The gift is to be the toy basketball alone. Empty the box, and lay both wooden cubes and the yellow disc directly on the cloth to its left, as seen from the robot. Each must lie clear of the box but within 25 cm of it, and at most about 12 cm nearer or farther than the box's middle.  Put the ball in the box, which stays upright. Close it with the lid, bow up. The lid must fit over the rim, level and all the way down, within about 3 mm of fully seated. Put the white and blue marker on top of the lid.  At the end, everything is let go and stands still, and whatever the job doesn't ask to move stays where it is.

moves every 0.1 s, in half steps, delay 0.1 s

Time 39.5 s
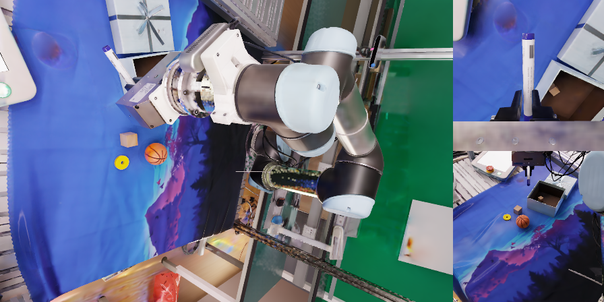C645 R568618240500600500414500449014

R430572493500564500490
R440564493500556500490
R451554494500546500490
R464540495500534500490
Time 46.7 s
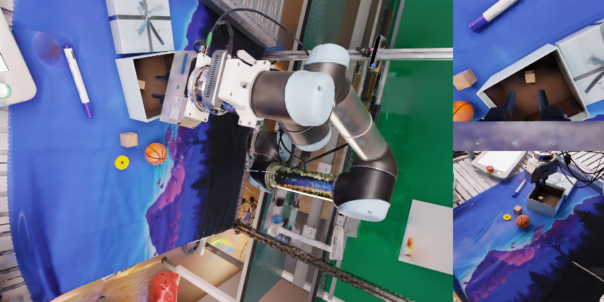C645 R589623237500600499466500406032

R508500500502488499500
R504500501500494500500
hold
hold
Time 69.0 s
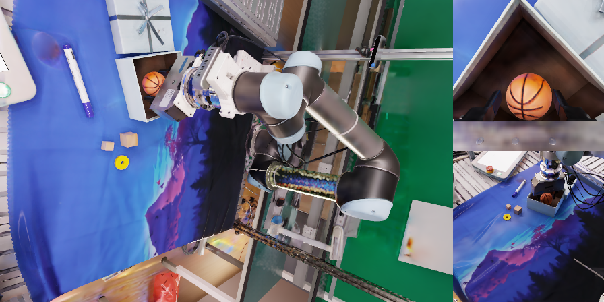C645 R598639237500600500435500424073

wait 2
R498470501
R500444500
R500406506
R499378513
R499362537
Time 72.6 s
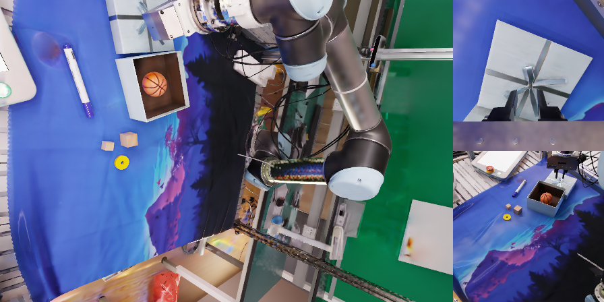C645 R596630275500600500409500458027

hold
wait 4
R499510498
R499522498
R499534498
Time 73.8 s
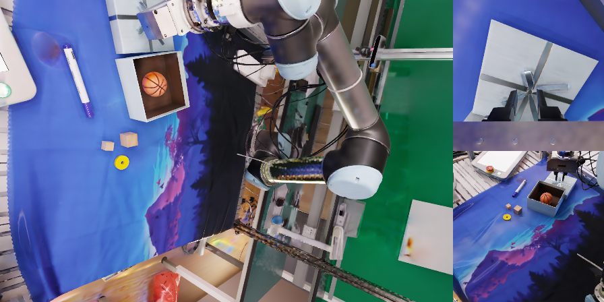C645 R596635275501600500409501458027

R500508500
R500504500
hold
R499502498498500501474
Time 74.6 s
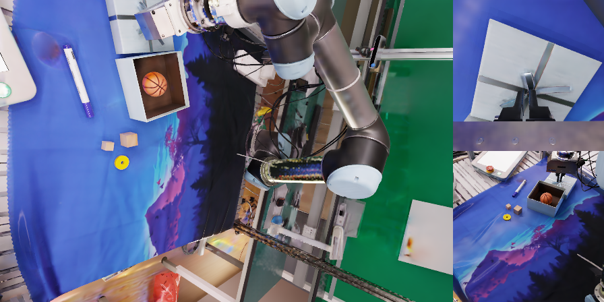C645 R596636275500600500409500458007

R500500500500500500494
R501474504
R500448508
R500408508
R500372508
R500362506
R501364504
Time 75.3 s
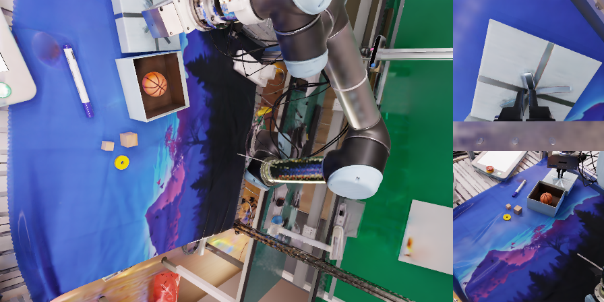C645 R596628276501600499409500457007

R501396502
R501428502
R500456500
R501474502
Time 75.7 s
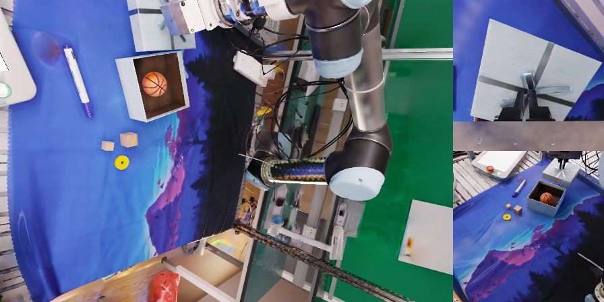C645 R596615276501600499409500457007

R501484502
R501490502
R501494502
hold
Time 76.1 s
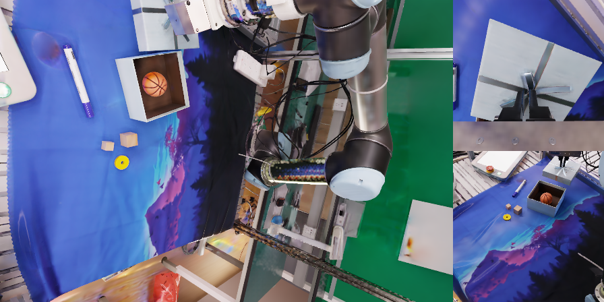C645 R596613276500600500409500458007

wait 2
R500504500
R500504500
R499504498
R501504498
hold
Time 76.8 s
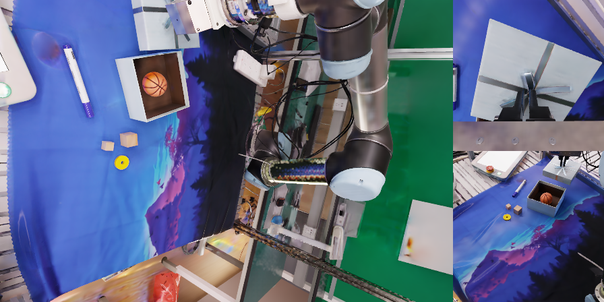C645 R596613276500600500409500458007

hold
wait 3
R497496482
R496496437503498503494
R496496375505496505494
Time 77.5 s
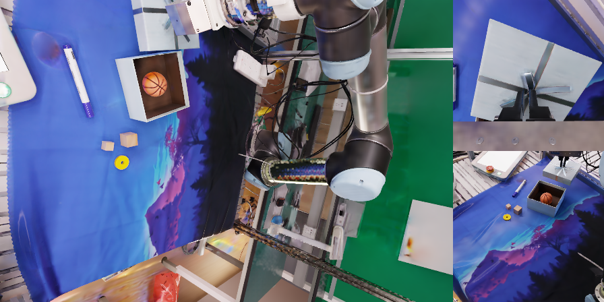C645 R596613276500600500409500458007

R503498313506492509494
R513504273509492510494
R525510268509490510494
R528514305506492509494
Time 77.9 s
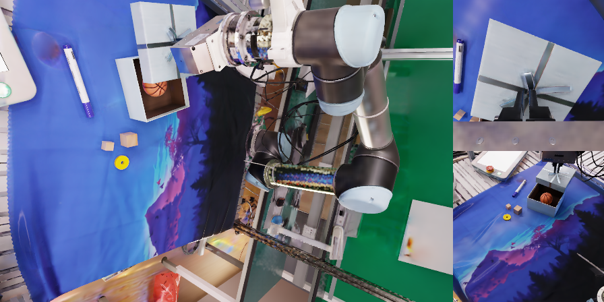C645 R597612253497600503411499455007

R524512363503494505494
R518508419
R510506458
R505502480
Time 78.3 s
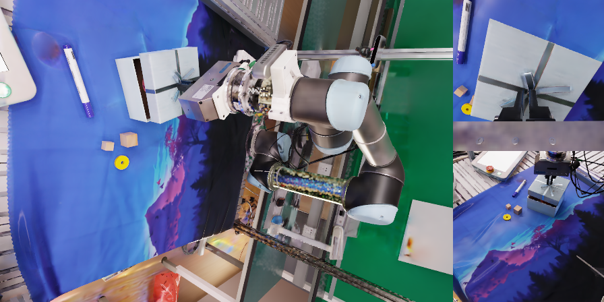C645 R599614238495600505412498453007

R501502489
R498502494
hold
hold
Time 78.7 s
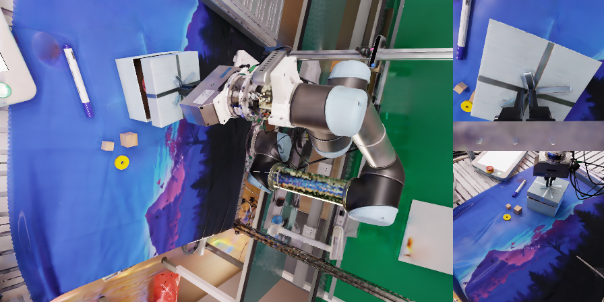C645 R600614236495600505412497453007

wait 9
R502504501
R502510499
R502514499
R502520499
R495520505
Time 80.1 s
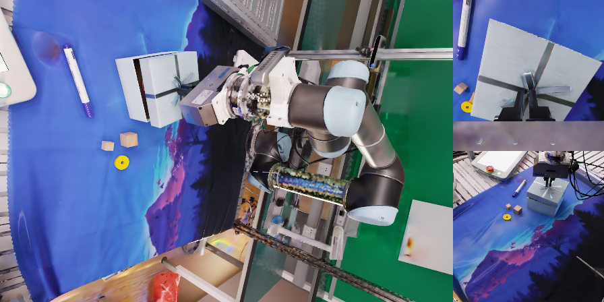C645 R599615236494600505412497453007

R488516509
R488512509
R490514509498500499494
R491516506497500495494
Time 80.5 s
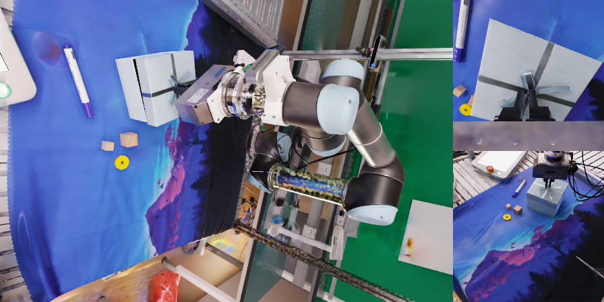C645 R598617237495600504412497453007

R495516505495500495494
R497518503494500491494
R497520503494500491494
R497520503493500489494
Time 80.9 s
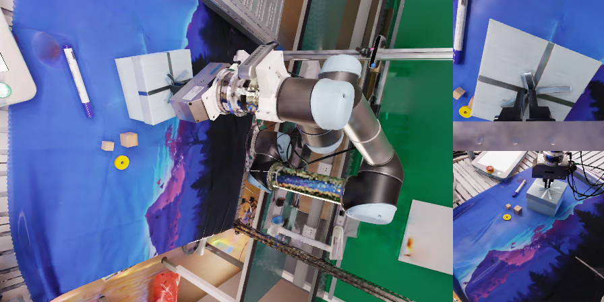C645 R597619237497600502412499453007

R499516502494500491494
R500516500494500493494
R499514498
R501514498
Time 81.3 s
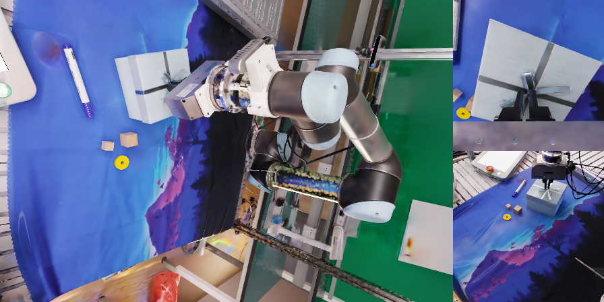C645 R597621238501600500412500453007

R501514498
R501512498
R504512499
R504512499
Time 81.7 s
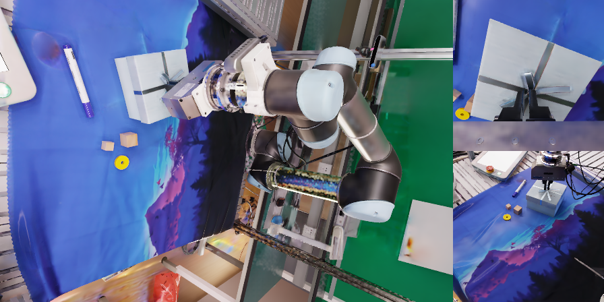C645 R597622238501600499412500453007

R504512499
R503512497
R501510498
R501508498
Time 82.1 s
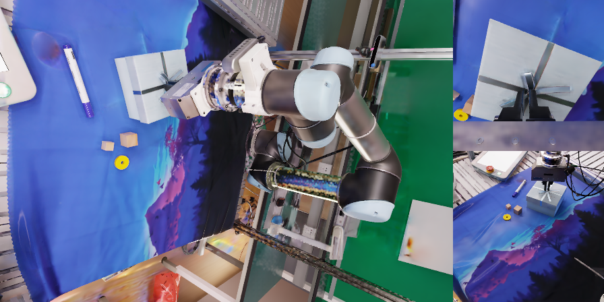C645 R597623237501600499412500453007

R501508498
R501508498
R501510498
R501510498
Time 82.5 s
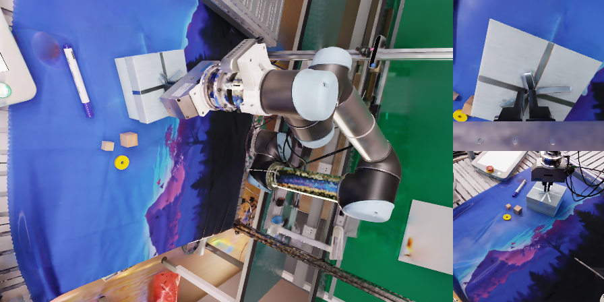C645 R598624237501600499412500453007

R502510499
R502510499
R502508499
R500506500
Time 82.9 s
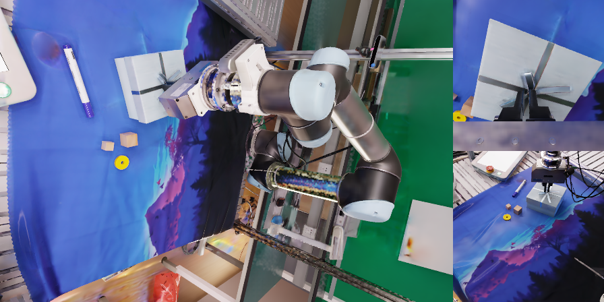C645 R598625237501600499412500453007

R500504500
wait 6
R502500499500500500514
R502498499500500500509
R502498499500500500507
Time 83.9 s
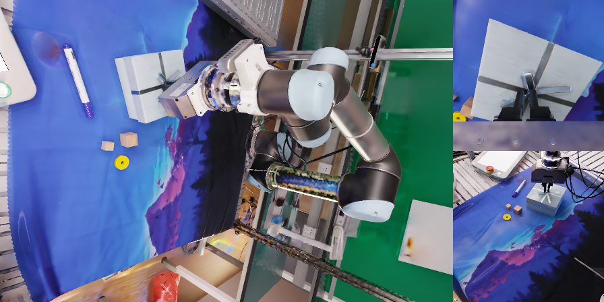C645 R598626237501600499412500453017

hold
R494468500
R487438499
R459400502
R435372503
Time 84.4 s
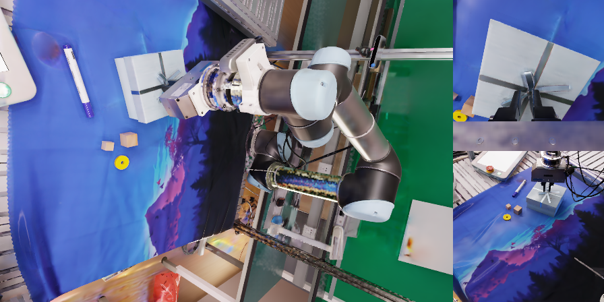C645 R597622237501600499412501453016

R424370503
R420376502
R440410501500500500519
R459440500500500500519
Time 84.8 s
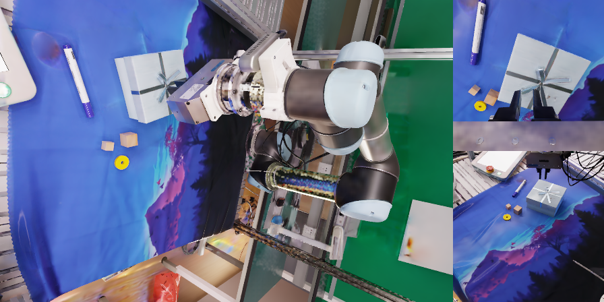C645 R588607238501600499412500453022

R477466500500500500513
R487484499
R494492500
R498496499
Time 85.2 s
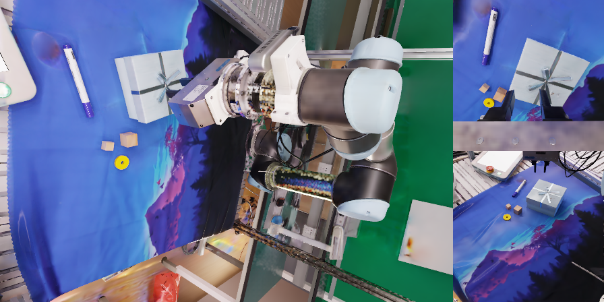C645 R585603238501600499412500453034

hold
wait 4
R486512502500504500500
R451542509500516500500
R405584514502530499500
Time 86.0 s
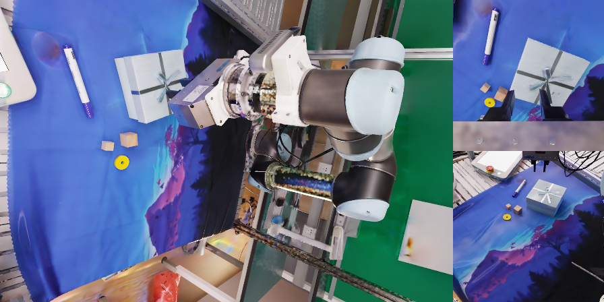C645 R584603238501600499411501454034

R358626518502546501500
R332660515502556501500
R333670508502556501500
R360648503501548502500
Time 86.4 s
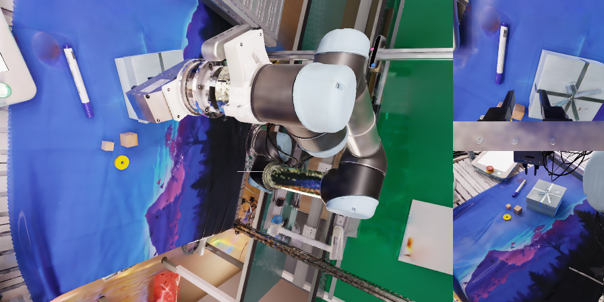C645 R568618240501600500404501471034

R403606500501534502500
R442566499501520502500
R469536500500510500500
R485518500
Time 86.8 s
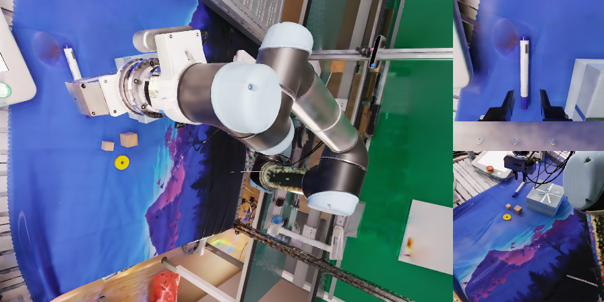C645 R557630240500600500401500485034

R492508500
R496504501
hold
hold
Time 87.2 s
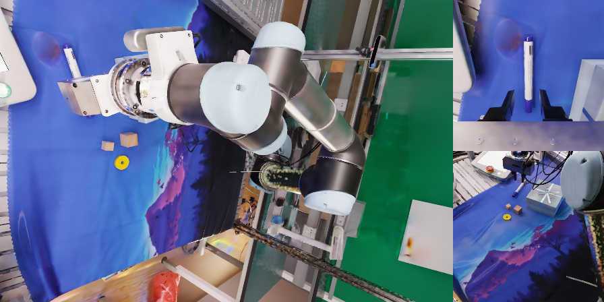C645 R556632240500600500401500485034

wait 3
R500510500
R500522500
R500534500
R500544500
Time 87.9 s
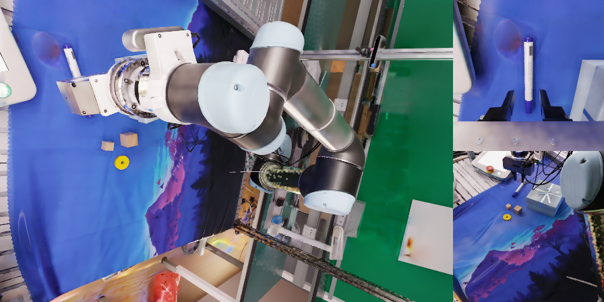C645 R556632240500600500401500485034

R500538500
R499540498
R499542498
R499546498
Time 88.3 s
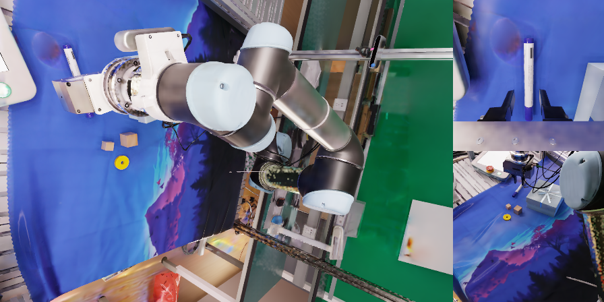C645 R556637240500600500401500485034

R499548498
R500538500
R500528500
R500516500
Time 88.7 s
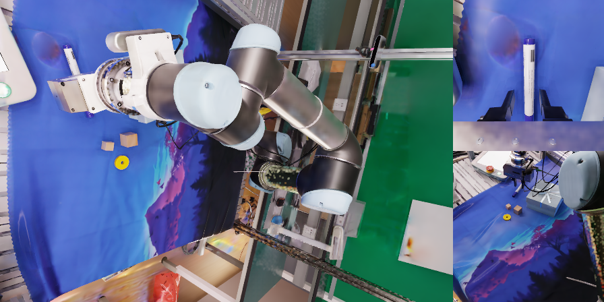C645 R555642240500600500401500485034

R500510500
R500506500
R500502500500500500473
R500498500500500500473
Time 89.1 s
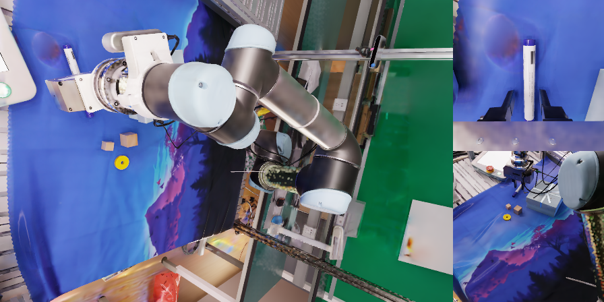C645 R555644240500600500401500485026

R500498500500500500482
R500496500500500500494
R500496500500500500494
R500496500500500500494
R506468498
R512438499
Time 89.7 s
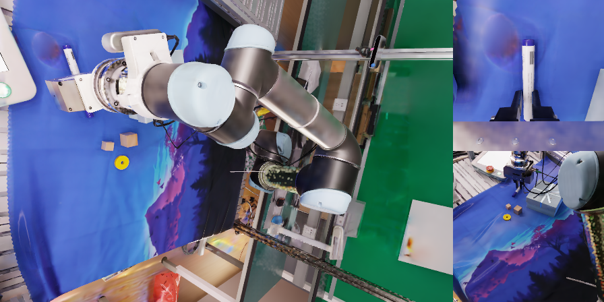C645 R556644240501600500401501485014

R536402495
R558372493
R569368495
R575374493
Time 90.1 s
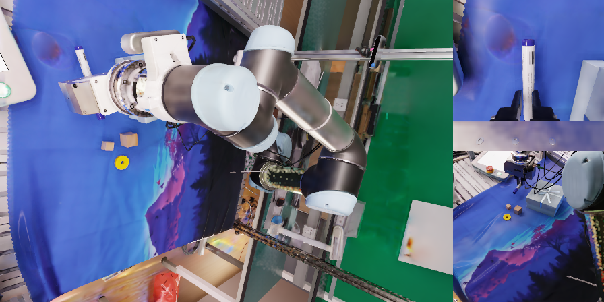C645 R560632239501600500401500485014

R557408496
R538438496
R522466498
R512482499
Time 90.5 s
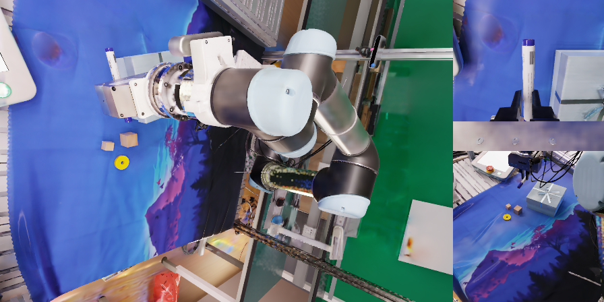C645 R566622239501600500401500485014

R506490500
R504496501
hold
hold
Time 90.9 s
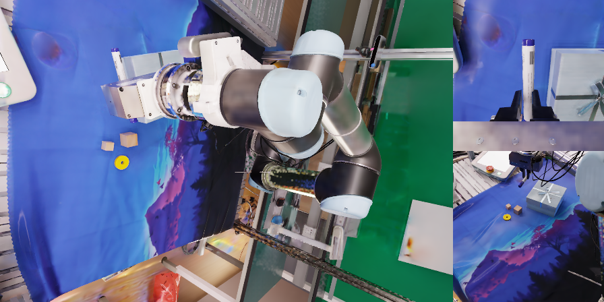C645 R567620238500600500401500485014

hold
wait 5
R524478498
R583428493
R644382483
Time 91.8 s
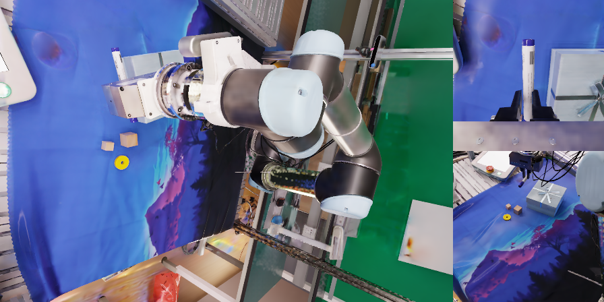C645 R568620239500600500401500485014

R660370479
R632396482
R589432485
R551462491
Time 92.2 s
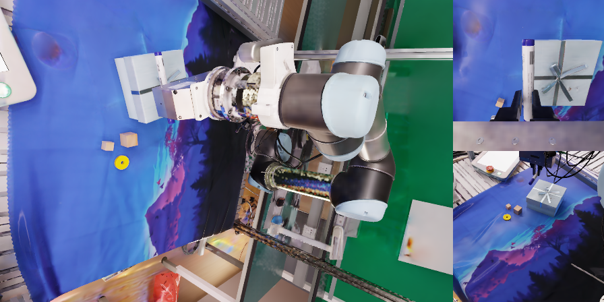C645 R584607237500600500401500485014

R528480495
R514488498
R506494498
hold
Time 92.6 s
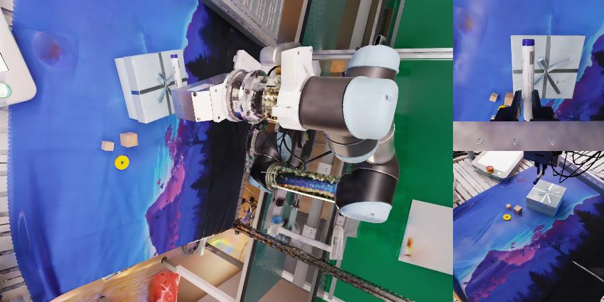C645 R589603236500600500401500485014

hold
R496502501
R496502501
R496502501
R496502501
R496504501
hold
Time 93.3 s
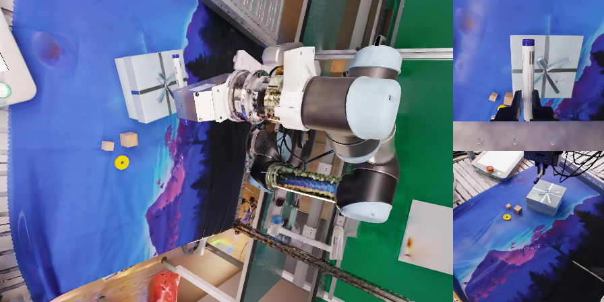C645 R589603236500600500401500485014

hold
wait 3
R502510499
R502522499
R502534499
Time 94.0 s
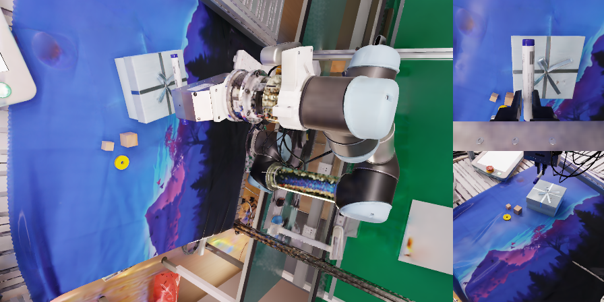C645 R588604236500600500401500485014

R502542499
R502536499
R502538499
R502542499
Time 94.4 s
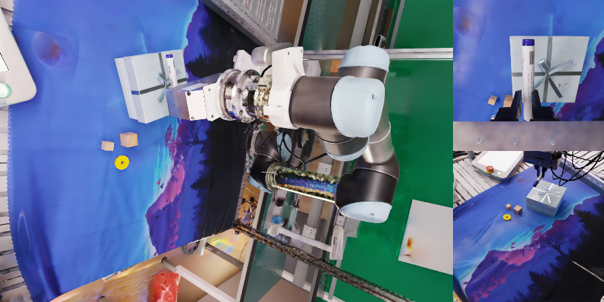C645 R588608236500600500401500485014

R502546499
R502548499
R502550499
R502550499
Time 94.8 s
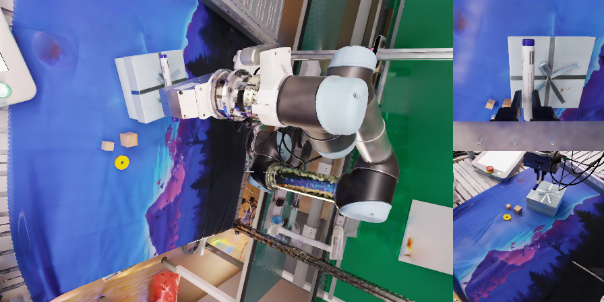C645 R588613236500600500401500485014

R502544499
R502544499
R502546499
R502548499
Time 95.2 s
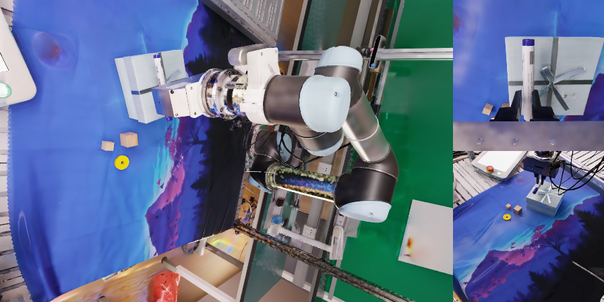C645 R588618236500600500401500485014

R502548499
R502538499
R502526499
R502516499
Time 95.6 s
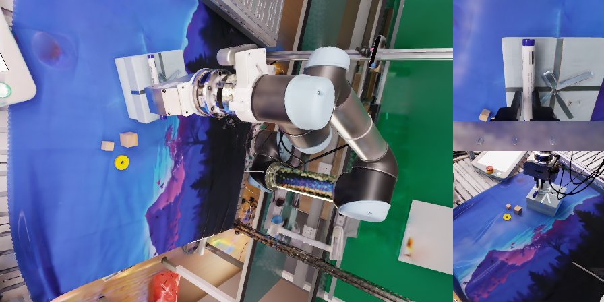C645 R588623236500600500401500485014

R502510499
R502506499500500500515
R502504499500500500515
R500502500500500500513
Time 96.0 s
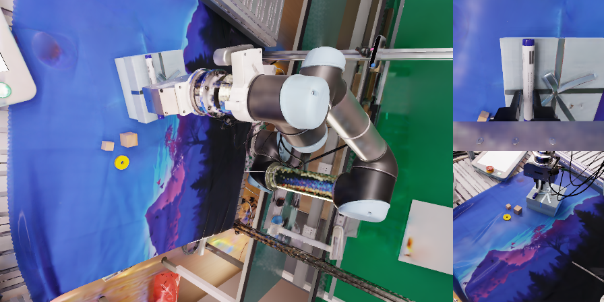C645 R589625236500600500401500485026

hold
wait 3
R502468499
R504438499
R519396495
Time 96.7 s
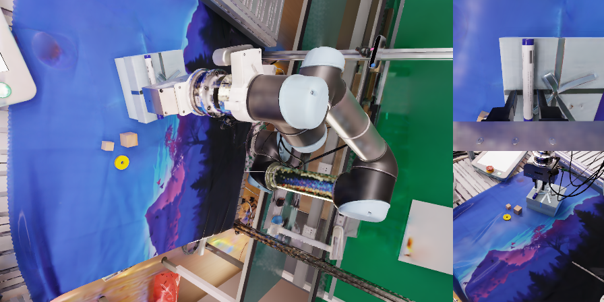C645 R589624236501600500401500485028

R535362491
R545356488
R548358487
R539394490
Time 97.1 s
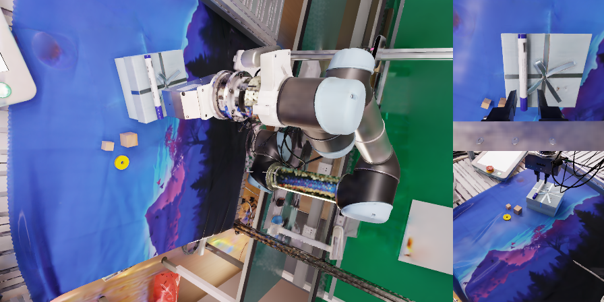C645 R592609235501600500401500485028

R527428493
R515458496
R508478498
R504488499
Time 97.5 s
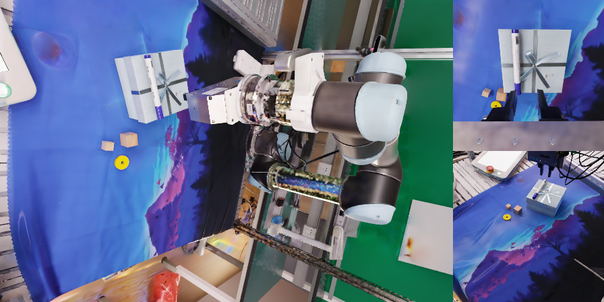C645 R595601234500600500401500485028

R502494499
hold
hold
hold
